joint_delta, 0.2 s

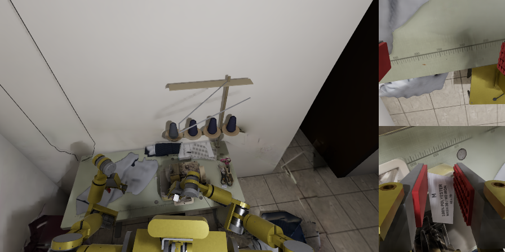R joints -52 112 -158 87 29 -95 89, 386 92 153, 8 38 -92, 10 92 38, 23. L joints -122 -83 109 -117 -26 144 -32, 402 435 165, -2 1 -100, -3 -100 -1, 83. Camera -104 -35 1294, 70 2 -72, 3 -100 0

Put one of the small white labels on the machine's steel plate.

R484497478486484570521495
